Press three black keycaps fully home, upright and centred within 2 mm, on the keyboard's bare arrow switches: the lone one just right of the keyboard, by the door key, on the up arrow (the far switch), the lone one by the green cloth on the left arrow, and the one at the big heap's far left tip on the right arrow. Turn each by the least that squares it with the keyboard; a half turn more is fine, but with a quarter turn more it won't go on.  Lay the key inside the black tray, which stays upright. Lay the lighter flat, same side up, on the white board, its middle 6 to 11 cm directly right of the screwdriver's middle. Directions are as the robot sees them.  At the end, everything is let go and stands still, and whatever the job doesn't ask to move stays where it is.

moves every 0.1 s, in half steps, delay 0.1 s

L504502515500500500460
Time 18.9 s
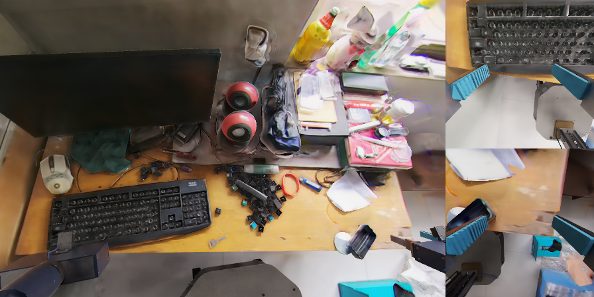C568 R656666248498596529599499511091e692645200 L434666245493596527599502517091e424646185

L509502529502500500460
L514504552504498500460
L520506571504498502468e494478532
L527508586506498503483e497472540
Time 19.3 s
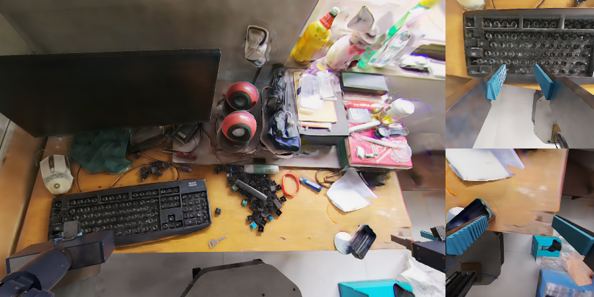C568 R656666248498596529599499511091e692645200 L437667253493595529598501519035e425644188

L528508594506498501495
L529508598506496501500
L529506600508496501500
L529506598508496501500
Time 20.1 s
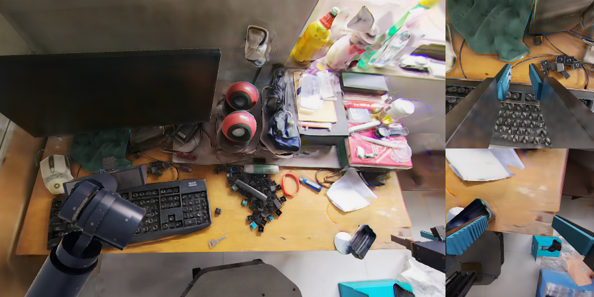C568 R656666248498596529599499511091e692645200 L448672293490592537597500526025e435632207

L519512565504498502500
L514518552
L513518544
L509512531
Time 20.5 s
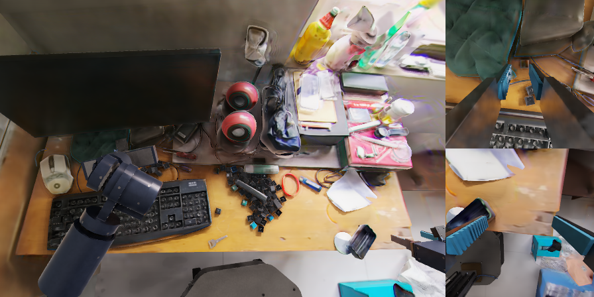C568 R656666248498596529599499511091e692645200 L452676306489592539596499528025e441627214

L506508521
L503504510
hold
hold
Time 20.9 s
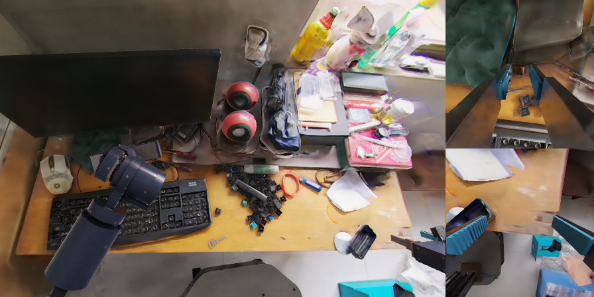C568 R656666248498596529599499511091e692645200 L454678310489592539596499528025e443624216

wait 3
L498510502
L496522504
L496524502
L498522500
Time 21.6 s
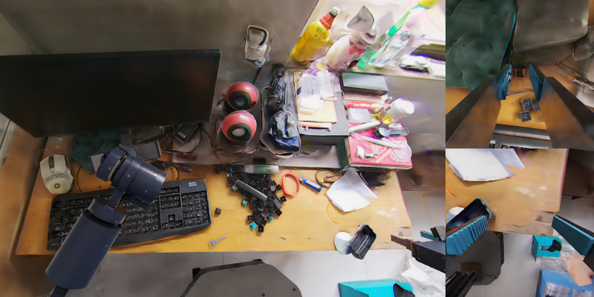C568 R656666248498596529599499511091e692645200 L453680311489591539596499528025e443625215

L500518500
L500516500
L500510500500502500475
L500502500500502500475
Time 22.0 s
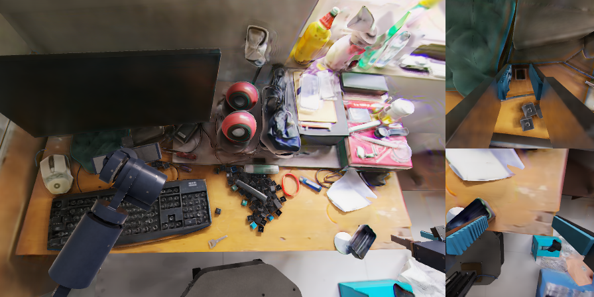C568 R656666248498596529599499511091e692645200 L453684311489591539596500528019e443626215

L500502500500500500488
L500502500500500500488
L500500500500500500488
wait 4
L500486500
L500472500
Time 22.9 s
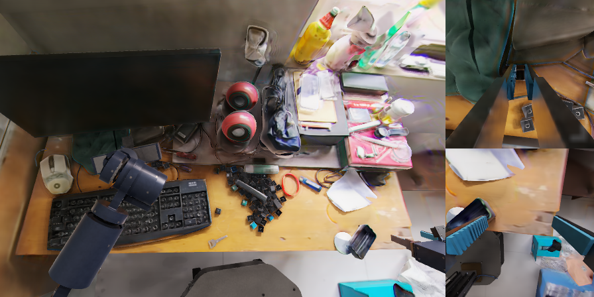C568 R656666248498596529599499511091e692645200 L453684311489591539596500527012e443626215

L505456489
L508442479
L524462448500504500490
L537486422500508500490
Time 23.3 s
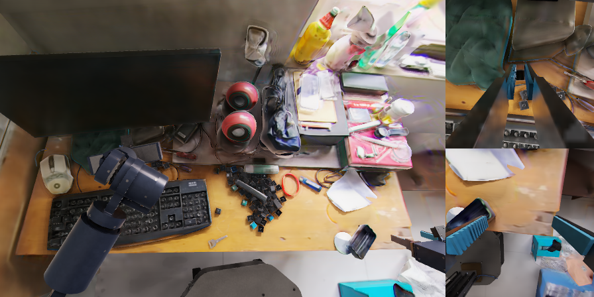C568 R656666248498596529599499511091e692645200 L456674307490591540597500526012e443626214

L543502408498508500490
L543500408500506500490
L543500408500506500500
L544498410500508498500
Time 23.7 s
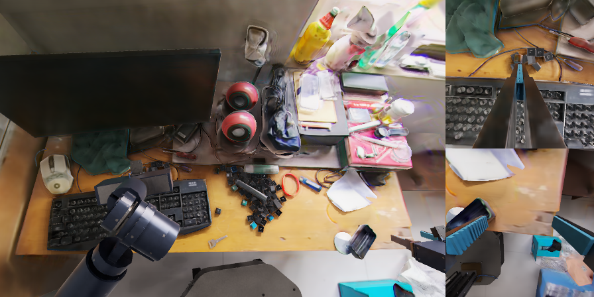C568 R656666248498596529599499511091e692645200 L465672288492591540598499521000e442636206

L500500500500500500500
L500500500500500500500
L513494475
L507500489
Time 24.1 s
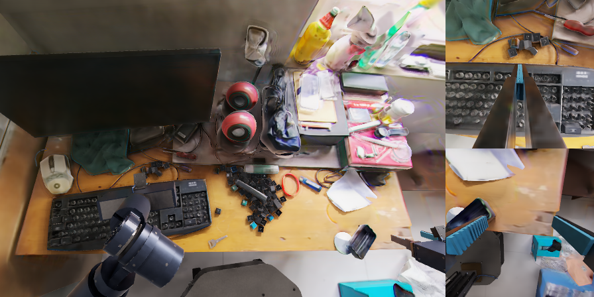C568 R656666248498596529599499511091e692645200 L468672282493591541598499519000e442640203

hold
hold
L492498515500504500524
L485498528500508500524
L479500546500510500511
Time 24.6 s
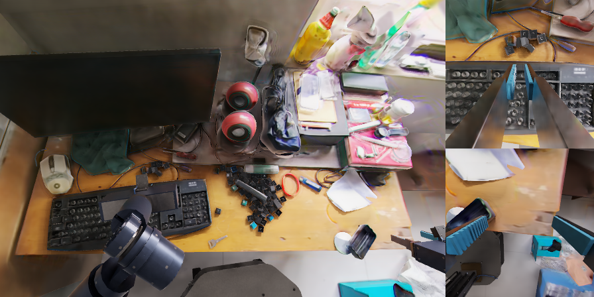C568 R656666248498596529599499511091e692645200 L468672283494591541599499516018e442640203

L473502559498514502500
L474506555500508502500
L478510550
L484512534
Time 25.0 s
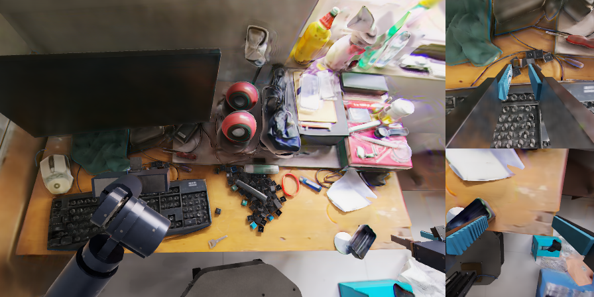C568 R656666248498596529599499511091e692645200 L463673294496591541600500510024e439634207

L491508523
L495504509
L500500502
hold
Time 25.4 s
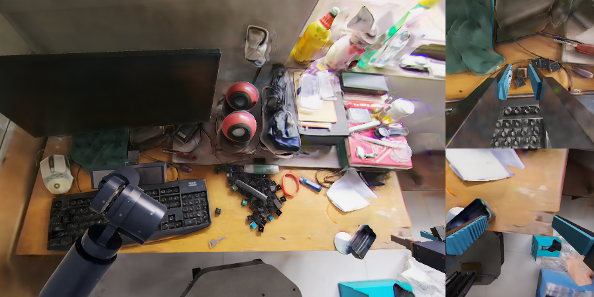C568 R656666248498596529599499511091e692645200 L460675298496591541599500510024e438633208

hold
L500512500498502498500
L500524500498504498500
L500524500
L500522500
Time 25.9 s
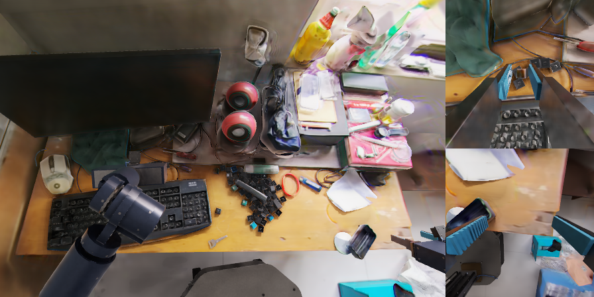C568 R656666248498596529599499511091e692645200 L461678298498591541600499508024e438633208

L500518500
L500518500
L500510500500500500476
L500502500500500500476
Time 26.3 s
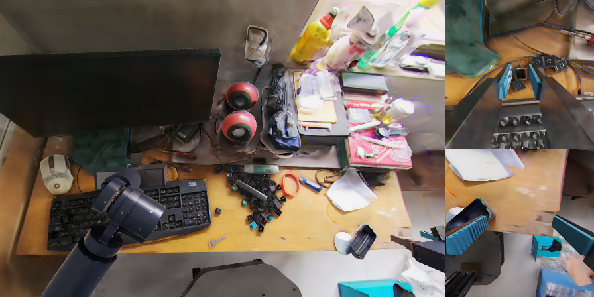C568 R656666248498596529599499511091e692645200 L461682298498591540600498508019e438634207

L500500500500500500487
L500500500500500500487
L500500500500500500487
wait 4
L500482500
L500466500
L508452485
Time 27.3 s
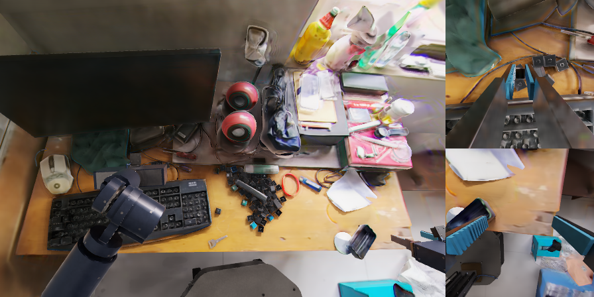C568 R656666248498596529599499511091e692645200 L461680298498592540600499508014e438634207

L516444466
L532468433500498500490
L543494408500496502490
L545504402500496502490
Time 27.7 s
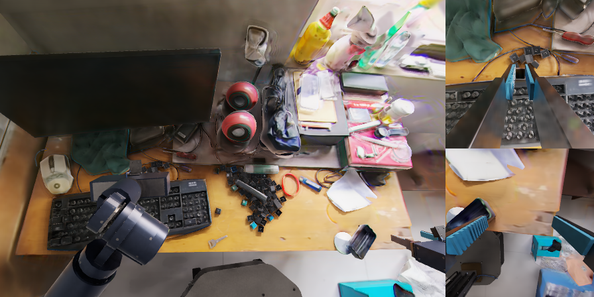C568 R656666248498596529599499511091e692645200 L465671288497591541600499509014e439636205

L546506401500496500490
L545508406
L538512416500496500490
L530516433
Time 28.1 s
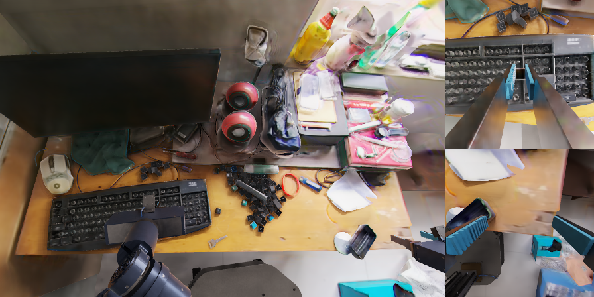C568 R656666248498596529599499511091e692645200 L475672267495591541599500512014e443646197

L524522446
L516522464
L510516479
L505508491
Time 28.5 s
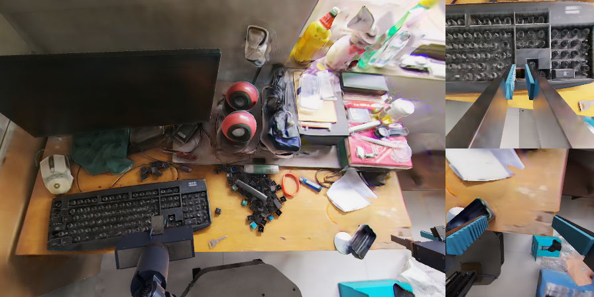C568 R656666248498596529599499511091e692645200 L479676257495591541599500513014e446650190

Le511504495
Le510504497
hold
hold
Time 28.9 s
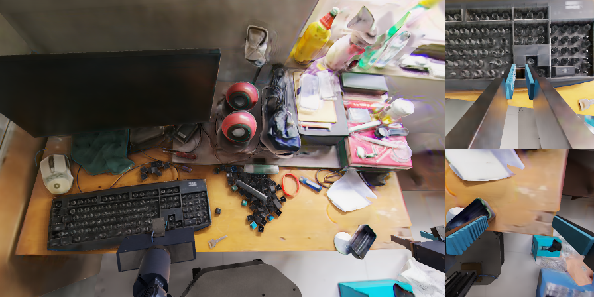C568 R656666248498596529599499511091e692645200 L480677257495591541599500514014e447651189

hold
L500504502
L500508504498500502490
L500510504
L502508502
L500508500
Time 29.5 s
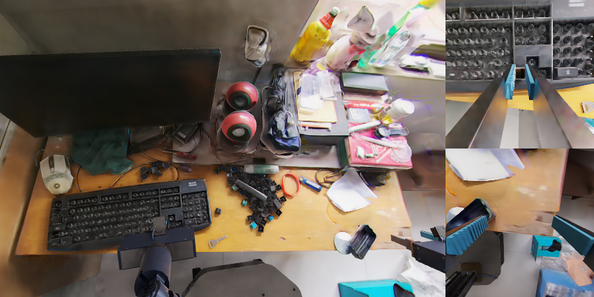C568 R656666248498596529599499511091e692645200 L480678257494591540599500514014e447651189

L500506500e514508487
L500506500e515508488
L502504498
L500504500
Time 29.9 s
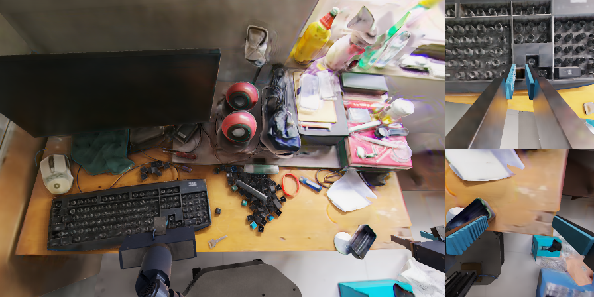C568 R656666248498596529599499511091e692645200 L480679257494591540599500514014e449653188

L500504500
L500504498
L500504500
L500504500
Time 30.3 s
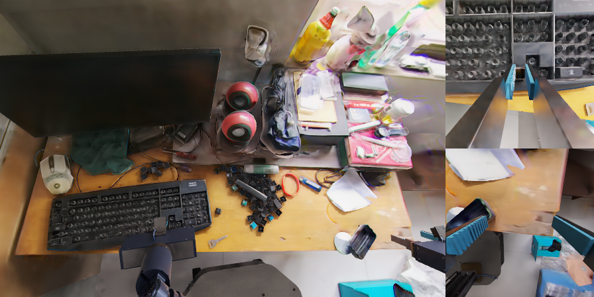C568 R656666248498596529599499511091e692645200 L480680257494592540599500514014e449653187

L500504500e513506489
L500504498e515508488
L500500500
L500500500
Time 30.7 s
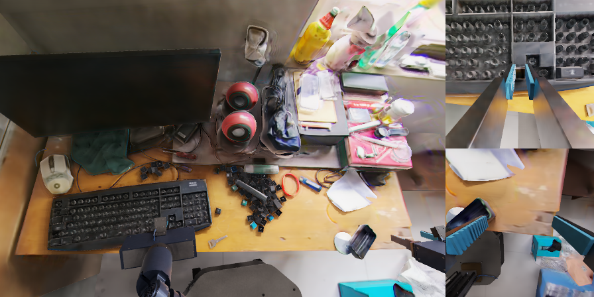C568 R656666248498596529599499511091e692645200 L480680257495591540599500514014e451654186

hold
hold
L500500500500500500514
L500500500500500500511
hold
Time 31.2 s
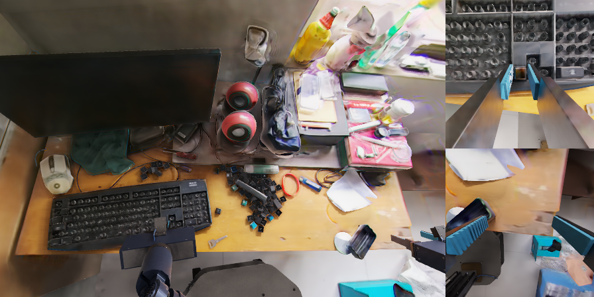C568 R656666248498596529599499511091e692645200 L480680257495591540599500514024e451654186

L500498500
L500480500
L500466500
L520464520502504500500
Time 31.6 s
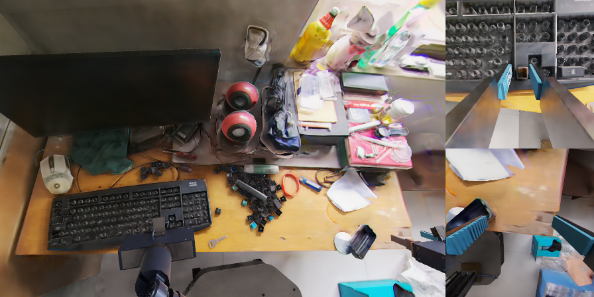C568 R656666248498596529599499511091e692645200 L479678257494591540599501514025e452653187

L538470541504510500500
L555482563506516499500
L568494578508518499500e532478534
L571494581508518499500e534474534
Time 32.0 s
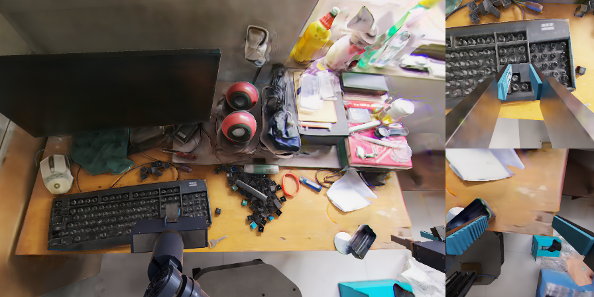C568 R656666248498596529599499511091e692645200 L489674267498590543600500505025e456648195

L575496581508518499500
L575494583510518499500
L571494581510520499500
L563500570506516499500
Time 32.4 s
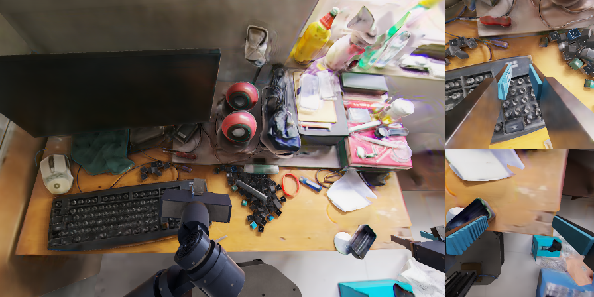C568 R656666248498596529599499511091e692645200 L505673285505587549600500491025e462642202

L554504560506514499500
L545510549504508498500
L538518541
L525514527
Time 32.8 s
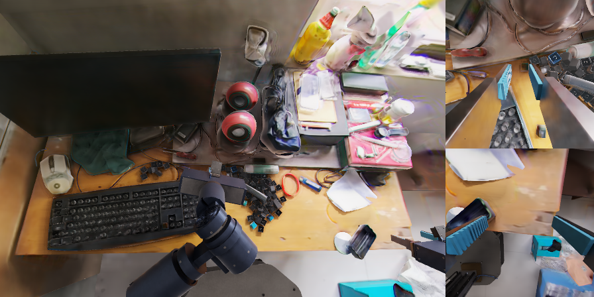C568 R656666248498596529599499511091e692645200 L515676297509585551598500482025e467636208

L516510518
L507506509
hold
hold
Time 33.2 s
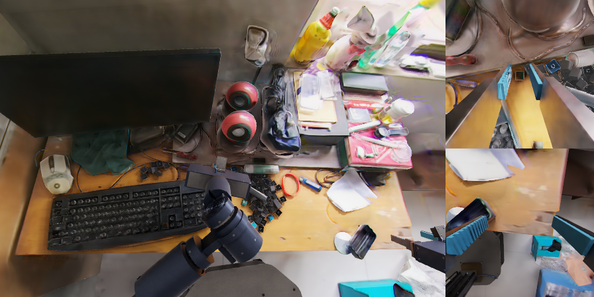C568 R656666248498596529599499511091e692645200 L518678300509586551598500482025e469634210

hold
L500504504500500500475
L499508508500502500475
L499512506500502500493
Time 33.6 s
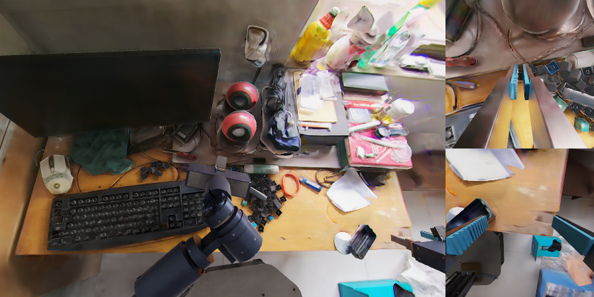C568 R656666248498596529599499511091e692645200 L518678301510585551598500482003e469633210

L500516502
L500510500
hold
hold
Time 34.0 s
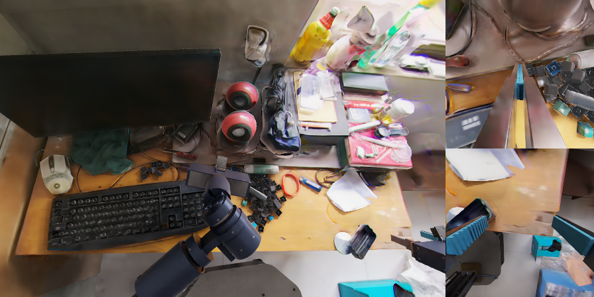C568 R656666248498596529599499511091e692645200 L519680301510585551598499481000e469634209

hold
L500502500
L500504500
L500504500
L500504500
L500504500
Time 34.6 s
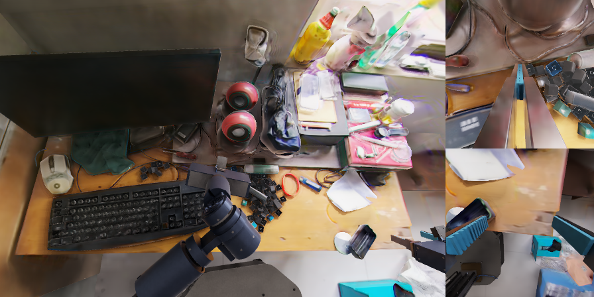C568 R656666248498596529599499511091e692645200 L519681301511585551598499481000e469634209

L500504500
L500504500
L500504500e489498505
L500506500e489498505
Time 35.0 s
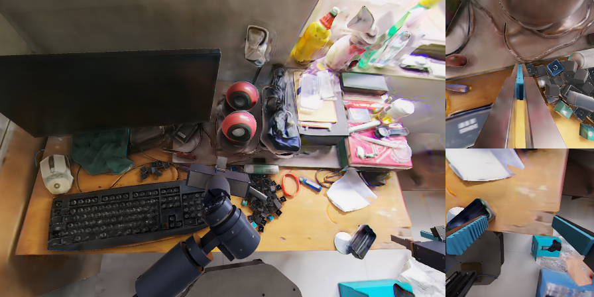C568 R656666248498596529599499511091e692645200 L519682301511585551598499481000e469634209

L498506502
L498504500
L500500500
hold
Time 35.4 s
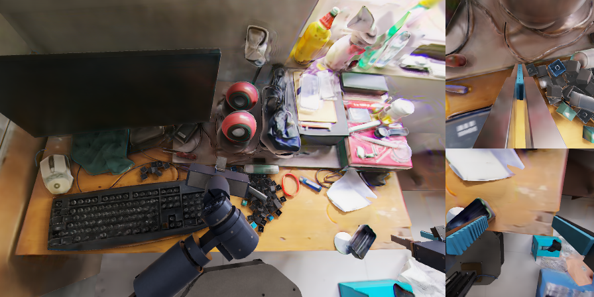C568 R656666248498596529599499511091e692645200 L519682302510585552598499481000e468634210

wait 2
L500502500
L500504500
L499502494
L499502488
L498502486
L498502486
L499502490
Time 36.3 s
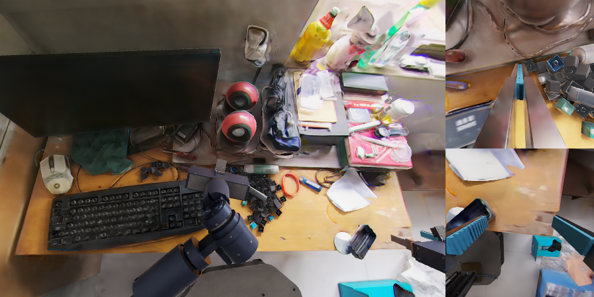C568 R656666248498596529599499511091e692645200 L519682299511585552598499481000e467635209

hold
L498486498
L498472498
L497474494496500502524
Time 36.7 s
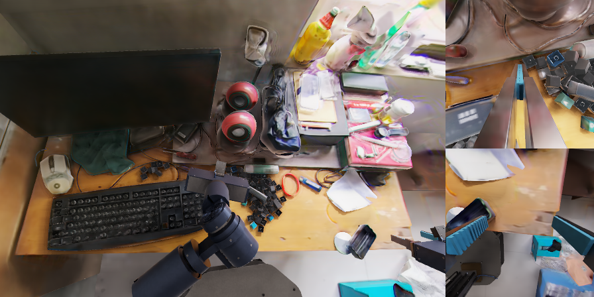C568 R656666248498596529599499511091e692645200 L518681298510585551598500481000e467636208

L497478490494500501524
L499488494496500500511
L500496498
hold
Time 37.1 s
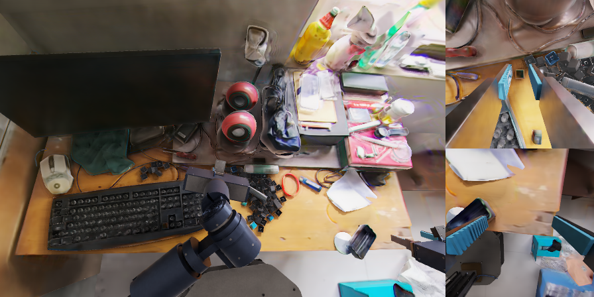C568 R656666248498596529599499511091e692645200 L517678297509587549598499482024e467634210

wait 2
L500510502
L498522502502502502500
L498524502
L500522500
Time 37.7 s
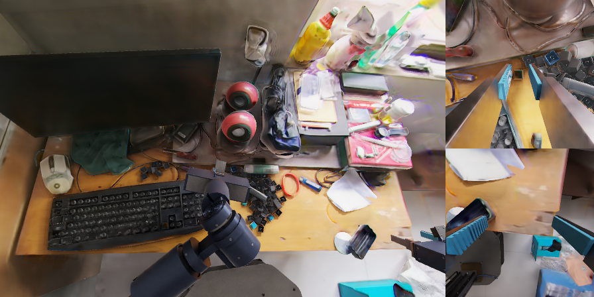C568 R656666248498596529599499511091e692645200 L518680297510587549598499481024e467634209

L500520500
L500518500
L500510500500500500476
L500502500500500500476
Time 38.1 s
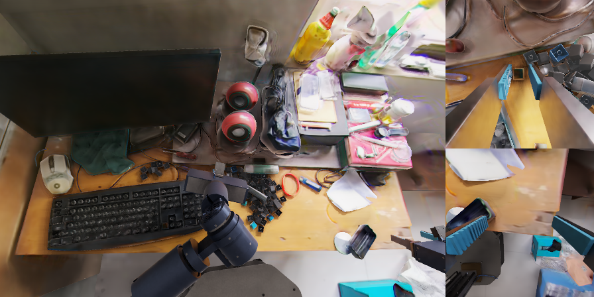C568 R656666248498596529599499511091e692645200 L518684297510587549598500481019e467636208

L500500500500500500488
L500500500500500500488
L500500500500500500488
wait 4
L500486500
L500472500
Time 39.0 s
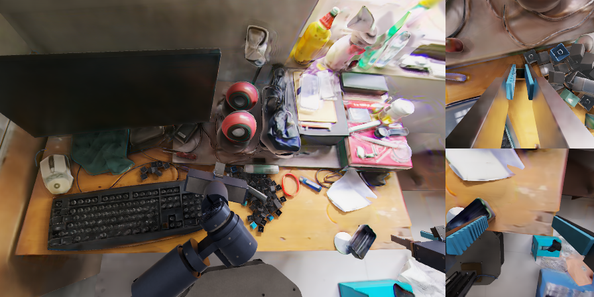C568 R656666248498596529599499511091e692645200 L517683297510587549598500481013e467636208

L495454493500498500490
L488442485
L469460456500488498490
L451484432500478498490
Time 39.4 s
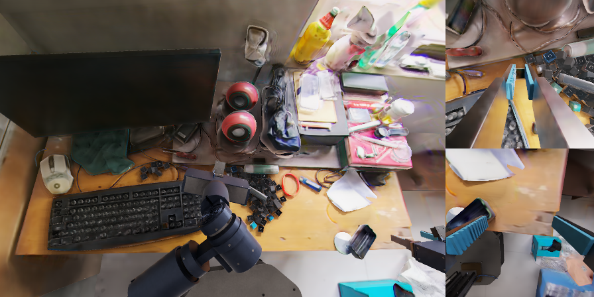C568 R656666248498596529599499511091e692645200 L515674294509587549599499483013e466635209

L443500421498478500490
L445498421500480500490
L443500419500478500490e498546443
L443500421498478500490e505544442
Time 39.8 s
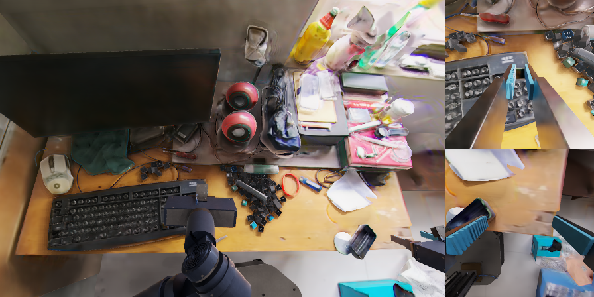C568 R656666248498596529599499511091e692645200 L503672278501587550600499500013e462644200

L452504430498482500490
L459508439500484500490
L467516452500490500490
L474520461e497524455
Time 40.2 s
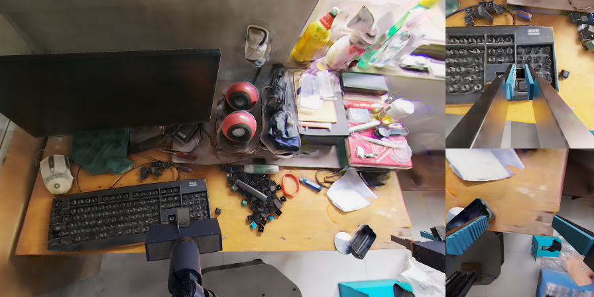C568 R656666248498596529599499511091e692645200 L493673264495587549599499513013e462652189

L481518474e507520460
L490514483
L495508491
hold
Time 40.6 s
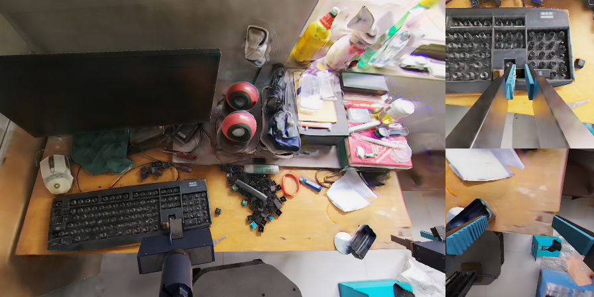C568 R656666248498596529599499511091e692645200 L489676258494587549599499514013e461655183

hold
hold
L500502502
L500506504
L500510504
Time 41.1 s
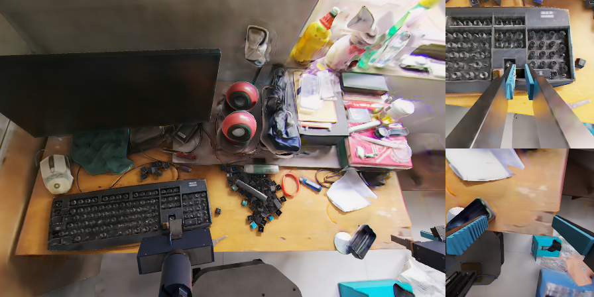C568 R656666248498596529599499511091e692645200 L490676258494587549599499514013e461656182

L500510502e516504486
L500508500e520506484
L502508498
L500506500
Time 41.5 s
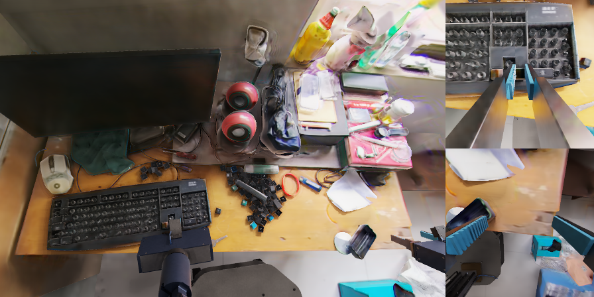C568 R656666248498596529599499511091e692645200 L489678259494587549599499514013e462656180

L500504500
L500504500e515502492
L500504500e517502488
L500506498
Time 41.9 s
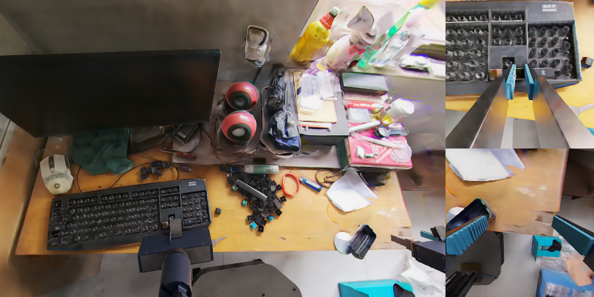C568 R656666248498596529599499511091e692645200 L489679259494587549599499514013e463657178

L500506500
L500504500
L500504498
L500504498e515502490
